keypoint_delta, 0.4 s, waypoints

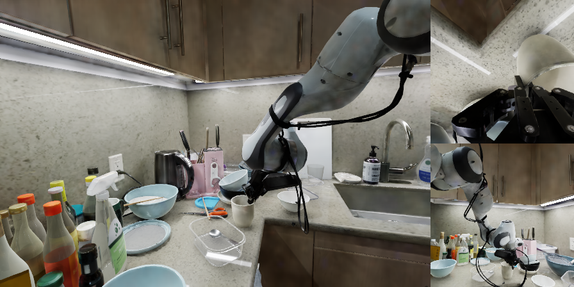R 127 349 761, -24 91 33, -89 -7 -45, 7. Camera 585, -1 16 99, 100 4 0

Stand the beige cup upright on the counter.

R496500501492498498504499505
